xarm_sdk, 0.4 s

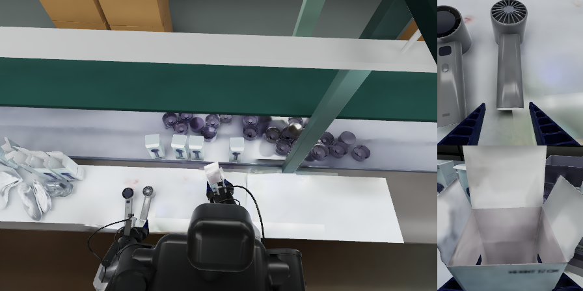R 409 7 126, 88 41 -25, 42 -91 0, 68. L 218 358 35, 79 -5 -61, -7 -100 0, 55. Camera -16 -16 1304, 47 1 -89, 4 -100 1
right.set_servo_cartesian([409.3, 7.4, 126.3, -180.0, -75.3, 25.1])
right.set_gripper_position(559)
left.set_servo_cartesian([218.2, 358.2, 35.0, -179.6, -52.5, -4.1])
left.set_gripper_position(450)

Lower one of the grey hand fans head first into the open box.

right.set_servo_cartesian([409.1, 7.6, 126.2, -179.9, -75.3, 25.1])
right.set_gripper_position(529)
left.set_servo_cartesian([226.1, 356.4, 24.7, -179.7, -52.5, -4.1])
left.set_gripper_position(455)
